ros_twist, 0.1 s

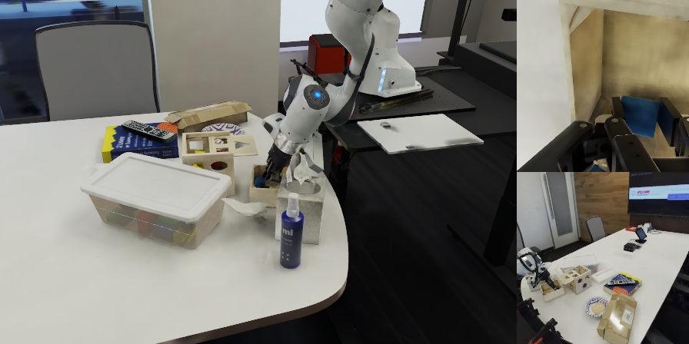R 419 223 36, 23 -38 -89, 28 91 -32, 33. Camera 746 1370 786, -22 -83 -52, -97 25 1

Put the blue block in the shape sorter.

twist: {linear: {x: -0.087, y: 0.052, z: 0.227}, angular: {x: 0.04, y: 0.02, z: 0.03}}
gripper: {position: 0.000}
